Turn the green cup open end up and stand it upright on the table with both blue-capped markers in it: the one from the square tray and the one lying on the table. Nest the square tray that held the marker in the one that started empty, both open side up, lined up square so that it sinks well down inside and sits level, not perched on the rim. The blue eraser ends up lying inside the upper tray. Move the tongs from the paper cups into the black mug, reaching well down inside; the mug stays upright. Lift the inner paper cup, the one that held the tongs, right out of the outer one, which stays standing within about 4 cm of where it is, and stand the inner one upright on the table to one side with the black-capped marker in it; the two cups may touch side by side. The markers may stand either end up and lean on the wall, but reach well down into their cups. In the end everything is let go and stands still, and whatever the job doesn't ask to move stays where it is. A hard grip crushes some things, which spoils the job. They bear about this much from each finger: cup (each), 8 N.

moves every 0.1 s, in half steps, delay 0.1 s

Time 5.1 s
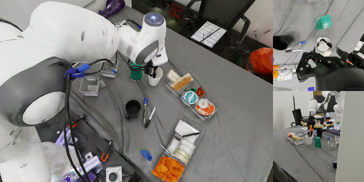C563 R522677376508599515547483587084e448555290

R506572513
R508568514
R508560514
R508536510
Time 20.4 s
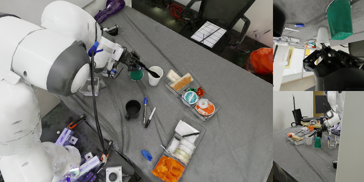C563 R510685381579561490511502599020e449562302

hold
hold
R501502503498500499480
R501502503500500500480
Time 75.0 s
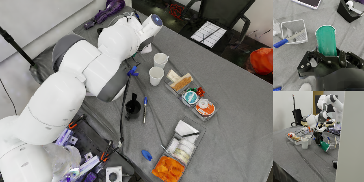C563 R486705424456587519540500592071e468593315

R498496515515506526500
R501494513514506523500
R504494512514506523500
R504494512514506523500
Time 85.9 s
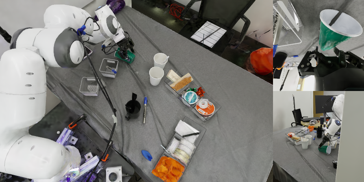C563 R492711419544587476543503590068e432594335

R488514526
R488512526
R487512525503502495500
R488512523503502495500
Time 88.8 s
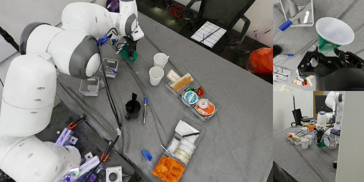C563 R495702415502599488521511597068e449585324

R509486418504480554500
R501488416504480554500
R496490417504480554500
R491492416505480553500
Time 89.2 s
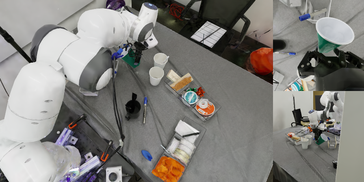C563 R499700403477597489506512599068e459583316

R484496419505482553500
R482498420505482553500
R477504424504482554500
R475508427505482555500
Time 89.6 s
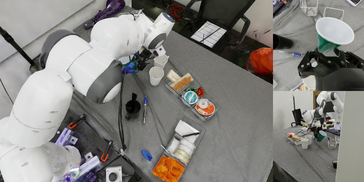C563 R497698389455588487492510599068e466583309

R472512433505482555500
R473514438507482556500
R466516441505486548500
R461518442504490538500
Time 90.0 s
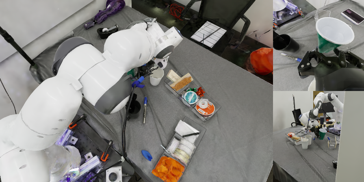C563 R491698376435574482479504598068e472587305

R465516454504496528500
R452518456501498517500
R443520455500502512500
R439520454499502506500
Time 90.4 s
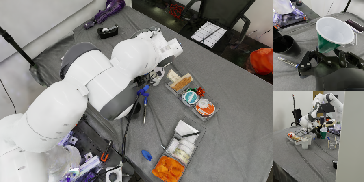C563 R485701368426565481474499597068e475588302

R447516460
R457518471
R468520483502506497500
R476522490502506497500
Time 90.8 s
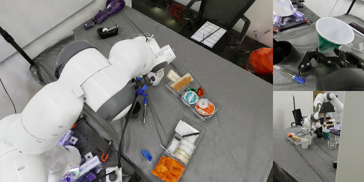C563 R476705363425562479473499596068e474585301

R483520494501506498500
R488518497501506498500
R493516500501506498500
R496516502501506498500
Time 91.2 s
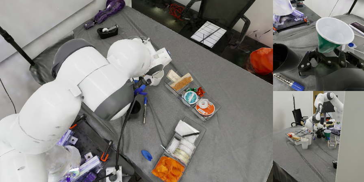C563 R472708361425563479473499596068e474584301

R495514504501506498500
R495514504501506498500
R499512506501506498500
R503508507
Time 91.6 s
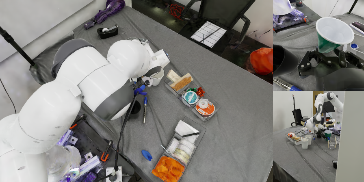C563 R470709360425563479473499596068e474584301

R507506507
R509504508
R509504508
R508502505
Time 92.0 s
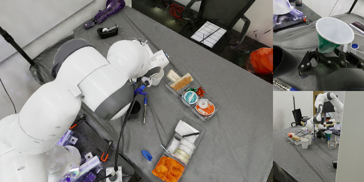C563 R470710361425563480474499597068e474584301

R508502503
R506502499
R506502499
hold
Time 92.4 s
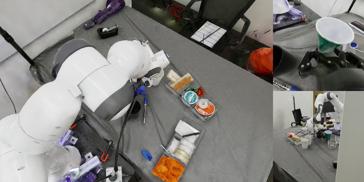C563 R470710361425563482475499597068e474584300

hold
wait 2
R500512504506500501500
R500526507512500503500
R500538504514498504500
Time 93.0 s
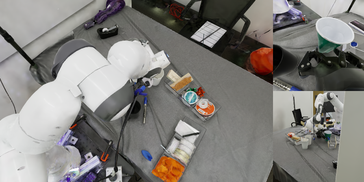C563 R471711361425564483476498597068e474584300

R497548501511498505500
R496540500508498505500
R494530501507500504500
R496518502
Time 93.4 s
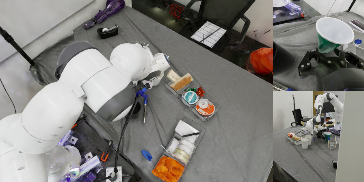C563 R471715361425564485476494597068e475585301

R498510503
R499508502502498504516
R497508501502498504516
R497508501502498504514
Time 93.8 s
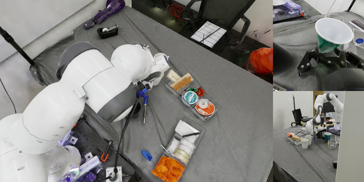C563 R471716362424564486476493597075e475586301

R499506502
R500504504
R501502506
R501498506
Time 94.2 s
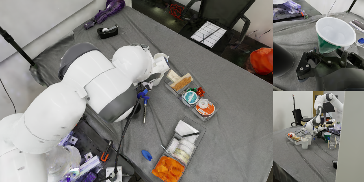C563 R471717361424563486475492597084e476587301

R500496504
hold
hold
R499498494
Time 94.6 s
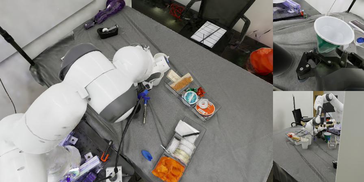C563 R471717362424563486475491597084e476588301

R519492500494514494500
R537486505491526487500
R561478515488538481500
R577470520487544475500
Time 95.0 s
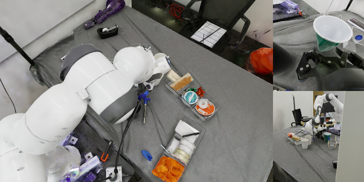C563 R473717363424564490481493598084e476587300

R581466532486546473500
R579464543485548472500
R554474534488534478500
R544470542488534478500
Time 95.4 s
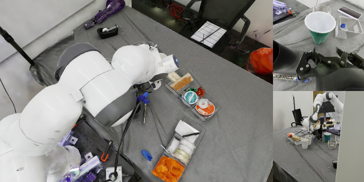C563 R485712368430571502503500600084e475584297

R542468553487538475500
R532474544489530479500
R523460550488532478500
R517450556487536475500
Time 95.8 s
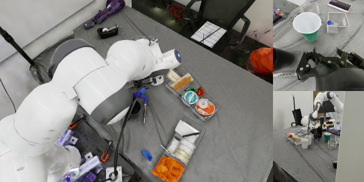C563 R491709376437577510519503598084e473580298

R499436558484542473460
R479426553483546470460
R452424536483548470460
R434426518483548470469
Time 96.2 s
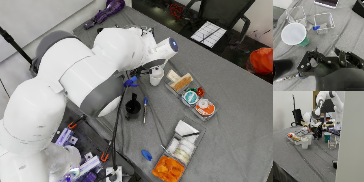C563 R491701387447583516538506592066e466574300

R422434493483548470479
R419444475485546472488
R437460465489536476500
R445472456491534478500
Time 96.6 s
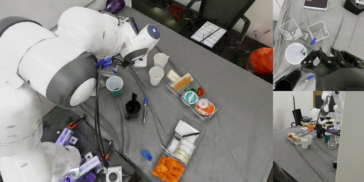C563 R480692392460590520557507582039e453563299

R455482455492532479500
R460486458493530481500
R462486462493526484500
R473486469497520486500
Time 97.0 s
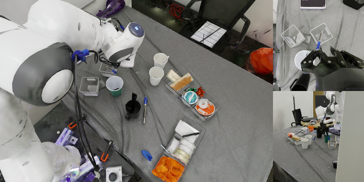C563 R472691389470593520568506573039e444557296

R482490472497518486500
R487496475497518486500
R489500476497520486500
R488502478497520486500
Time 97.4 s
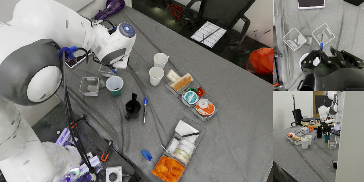C563 R469691387474595520573505568039e440554295

R491502478496518483500
R491500478496516483500
R496496481497512486500
R499492483499508490500
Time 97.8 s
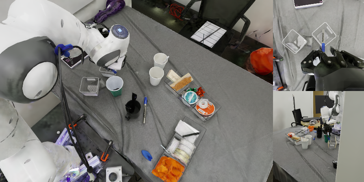C563 R466693386480596520578504562039e438554295

R505488484501506491500
R508488484501504491500
R507488485501504491500
R504488486500504493500
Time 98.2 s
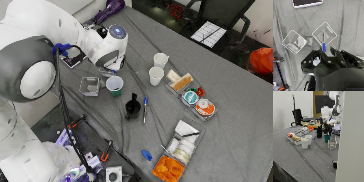C563 R466693386481596520580503560039e437553295

R500490488500502493500
R498492492
R499494494
hold
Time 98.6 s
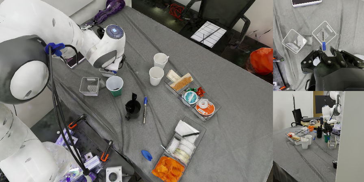C563 R466691384484597520580501560039e435552294

hold
R503504502
R502504504
R501504503
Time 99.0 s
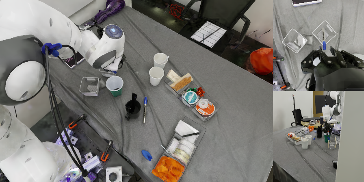C563 R466691384485597520580500559039e434552293

R500504504
R500504504
R500504504
R500504504
R500504504
R500504504
R501504506
R501502506
R501500506
R502500504
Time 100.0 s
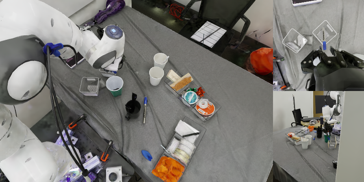C563 R466692384485597520580500559039e435552293

hold
hold
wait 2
R499516502502502501500
R498532503502504501500
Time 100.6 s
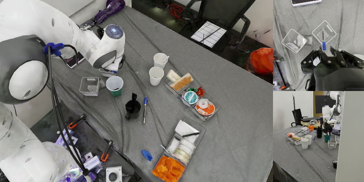C563 R467692384485597520580500559039e435552294

R497546505502506501500
R494552506501506503500
R491550506501506503500
R490542508
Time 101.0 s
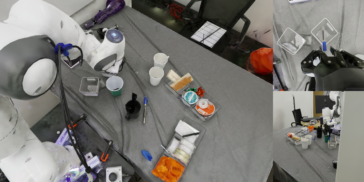C563 R467698384486597520581500558039e437554297

R492526509
R493512507
R495502508
R496496507
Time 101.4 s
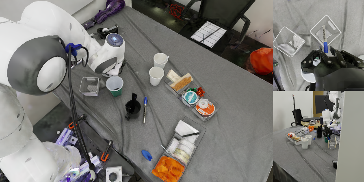C563 R466702384486597520582500558039e440557300

R494496506502502501460
R493496503501502503460
R494498501501502503463
R497498501502500501473
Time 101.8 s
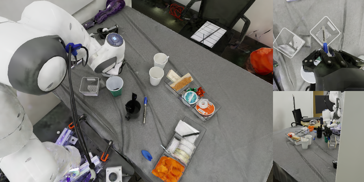C563 R466702385485597521582500557022e440557300

R498498499500500500482
R498498499500498500482
R498498499500498500482
hold
hold
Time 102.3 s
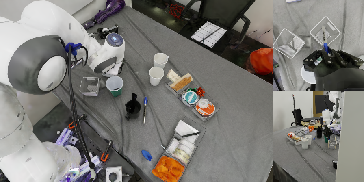C563 R466702385485597521582501557018e440557300

hold
hold
R501480498498486492490
R501464498493472484490
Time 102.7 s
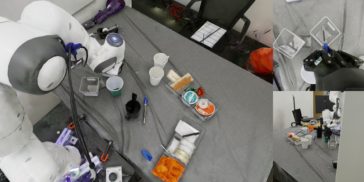C563 R466702385485597521582500557018e439557300

R503440495492460476490
R502422489488456474490
R503402483488456474490
R507392478486456473490
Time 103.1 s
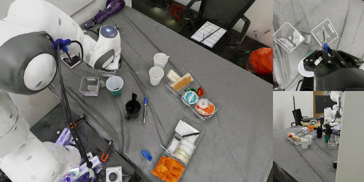C563 R466695387492598517568493573018e435554297

R511386471488456471490
R514386466486456470490
R517388458486456470490
R519392451486454470490
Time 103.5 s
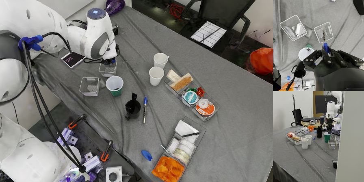C563 R466679387502599512547488587018e428549289

R523396444486454470490
R528398437486454470490
R531404428487454468490
R534408420487452468490
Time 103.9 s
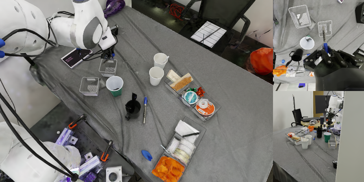C563 R469663384514598510523487596018e421545278

R538418410487452468490
R540424402487454468490
R541450405487454468490
R535474414488456471490
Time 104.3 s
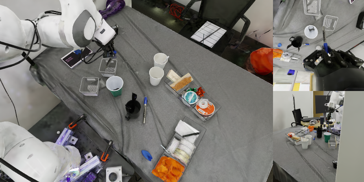C563 R473651375526596511496489599018e414543267

R528492430489468476490
R520510453493474481490
R516520470496478483490
R518524478497482486490
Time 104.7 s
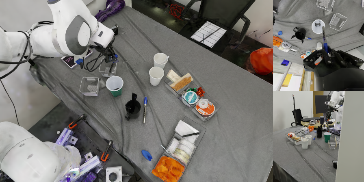C563 R475649367534594511479496598018e410543259

R519524481499484487490
R520520484499486487490
R518520486499486487490
R517520487497486489490
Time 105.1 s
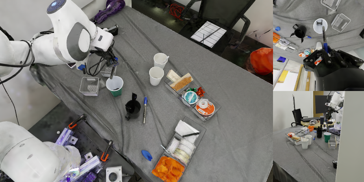C563 R476653366537592513471498596018e410543259

R516516489499490490490
R515512491500492493490
R516508493499496494490
R513504494499496494490
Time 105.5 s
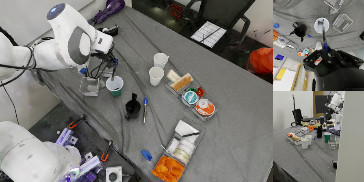C563 R476654365538591514467499595018e410543259

R515504495
R515504495
R512504496
R507504497
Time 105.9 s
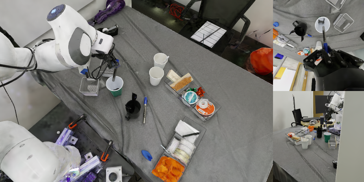C563 R477654365540591514466500594018e410543259

hold
hold
hold
hold
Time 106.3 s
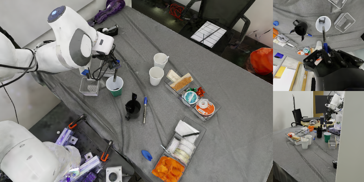C563 R478655364540590514465501594018e410543259

hold
R498522499
R498544496
R498568496
R497580498
R497584501
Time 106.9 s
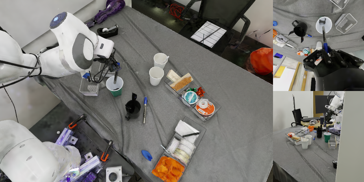C563 R478661364541590514465501594018e411543262

R498582503
R500582504
R501580506
R503576507
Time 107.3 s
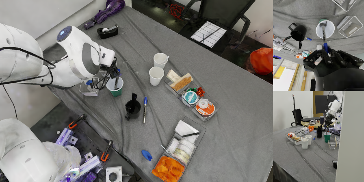C563 R477673363541590514464501593018e417543271

R505572510
R508560514
R508552517
R508532517
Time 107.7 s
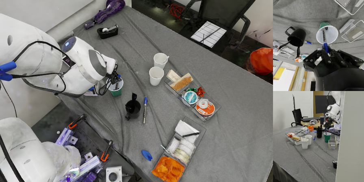C563 R477684362540591514465501593018e424545278

R509514515
R510502514
R511494512
R510494511504504498518
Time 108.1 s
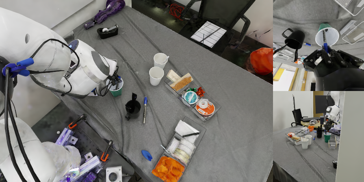C563 R476688363539591514465501594018e427546281

R511494509503504499518
R507496507501502498518
R505498503500502500510
hold
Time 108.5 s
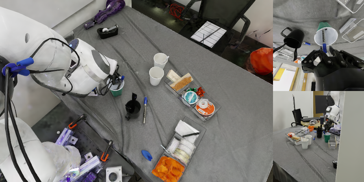C563 R477687364540590515466500594035e427546281

hold
hold
hold
hold
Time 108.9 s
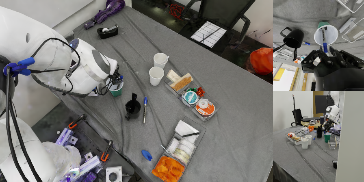C563 R477687364540591515466500594035e428546281

hold
hold
hold
R493486496491492504500
R492482495490488505500
